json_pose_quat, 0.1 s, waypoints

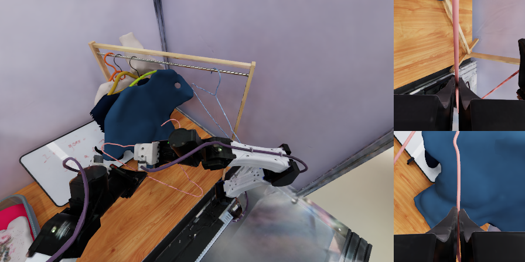R 260 -150 373, 87 43 -26, 48 -57 67, 4. L 227 -75 317, 48 -68 -55, -5 -65 76, 4. Camera -69 -51 834, 45 -44 -77, -70 -71 0
{"right": {"position": [0.260, -0.150, 0.373], "rotation": [0.092, 0.651, 0.453, 0.602], "gripper": 0.004}, "left": {"position": [0.227, -0.075, 0.317], "rotation": [0.413, 0.876, 0.081, 0.237], "gripper": 0.004}}

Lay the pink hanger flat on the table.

{"right": {"position": [0.260, -0.149, 0.373], "rotation": [0.093, 0.651, 0.457, 0.599], "gripper": 0.030}, "left": {"position": [0.225, -0.076, 0.315], "rotation": [0.407, 0.878, 0.086, 0.236], "gripper": 0.000}}
